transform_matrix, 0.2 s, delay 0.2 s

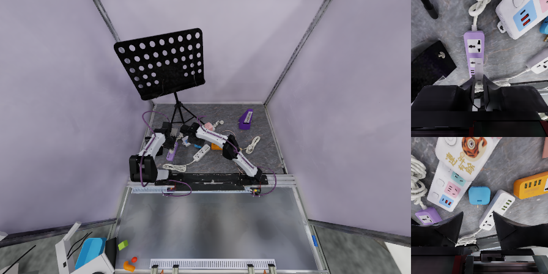R 269 108 75, 32 -11 -94, -33 -95 0, 79. L 221 298 90, 19 -1 -98, -19 -98 -3, 16. Camera -151 35 941, 48 0 -88, 0 -100 -1
right matrix: 0.890 -0.325 0.320 0.269 -0.308 -0.946 -0.105 0.108 0.337 -0.005 -0.941 0.075; gripper: 0.079
left matrix: 0.965 -0.187 0.186 0.221 -0.188 -0.982 -0.010 0.298 0.185 -0.026 -0.982 0.090; gripper: 0.016

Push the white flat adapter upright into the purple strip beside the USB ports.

right matrix: 0.889 -0.326 0.321 0.269 -0.308 -0.946 -0.106 0.108 0.338 -0.005 -0.941 0.075
left matrix: 0.964 -0.187 0.191 0.221 -0.189 -0.982 -0.009 0.298 0.189 -0.027 -0.982 0.085; gripper: 0.001
